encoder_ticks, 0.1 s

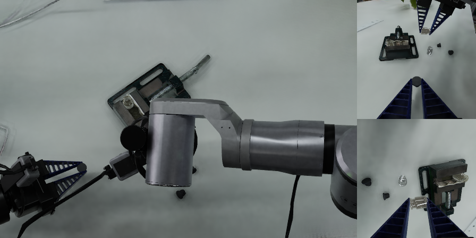R joints -85 -23 82 -83 -65 71 -123, 401 40 82, 18 11 -98, 87 45 22, 32. L joints -30 70 -71 -77 9 -45 48, 354 208 68, 39 -84 -37, -90 -44 5, 18. Camera 189 20 1012, 26 -1 -96, -5 -100 0
1079,1787,2978,1104,1312,2853,654,32,1701,2848,1243,1175,2146,1539,2597,18

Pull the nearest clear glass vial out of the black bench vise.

1095,1747,2981,1025,1309,2885,721,0,1701,2848,1243,1175,2146,1539,2597,12
